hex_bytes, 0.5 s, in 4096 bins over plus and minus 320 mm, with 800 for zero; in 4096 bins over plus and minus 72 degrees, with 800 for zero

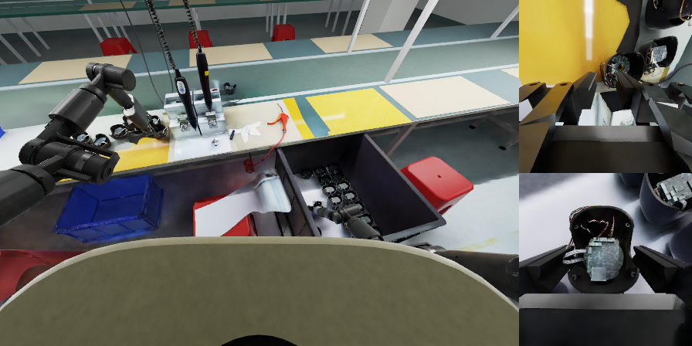R 359 994 452, 12 86 49, 97 0 -23, 75. L -497 561 655, -8 93 35, -29 -36 89, 28. Base. Camera 645, 0 81 59, 100 0 0

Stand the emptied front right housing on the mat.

8067F37C780380080A0018338008D37C67F68129C8800800800
